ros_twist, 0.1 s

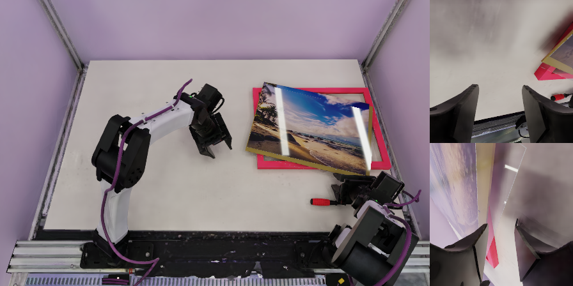R 228 -361 26, 71 -4 -71, -71 4 -71, 33. L 323 11 66, 12 -32 -94, 34 -88 34, 57. Camera -178 16 968, 50 1 -86, 0 -100 -1

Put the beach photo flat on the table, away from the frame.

right_twist: {linear: {x: -0.001, y: 0.010, z: -0.019}, angular: {x: 0.01, y: 0.04, z: 0.02}}
right_gripper: {position: 0.032}
left_twist: {linear: {x: 0.000, y: 0.000, z: 0.000}, angular: {x: 0.00, y: 0.00, z: 0.00}}
left_gripper: {position: 0.057}
